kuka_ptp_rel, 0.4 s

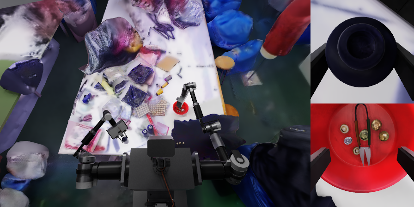R joints 153 -91 -108 -46 16 107 -45, 629 -209 98, 1 0 -100, 87 -50 0, 60. L joints -104 -62 123 -116 -70 110 85, 303 298 90, -43 -37 -82, -65 76 0, 46. Camera -114 12 1415, 50 1 -87, 0 -100 -2

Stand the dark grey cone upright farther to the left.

R: GRIP(60.3)
L: PTP_REL {A1 0.68, A2 -0.15, A3 0.39, A4 1.07, A5 1.11, A6 -0.91, A7 1.32}
L: GRIP(8.6)
